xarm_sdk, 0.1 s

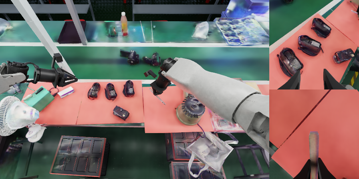R 615 -311 118, -5 20 -98, 70 -69 -17, 10. L 614 102 242, 36 -68 -64, -73 -63 27, 31. Camera 229 -206 766, 53 2 -85, 3 -100 0
right.set_servo_cartesian([615.0, -311.2, 117.7, -169.9, -5.9, 44.6])
right.set_gripper_position(90)
left.set_servo_cartesian([613.8, 102.1, 241.7, 157.4, -46.2, -32.1])
left.set_gripper_position(297)

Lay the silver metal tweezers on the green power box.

right.set_servo_cartesian([603.4, -290.6, 130.3, -164.8, -9.2, 43.8])
right.set_gripper_position(0)
left.set_servo_cartesian([605.8, 67.4, 256.0, 146.5, -48.9, -25.7])
left.set_gripper_position(300)
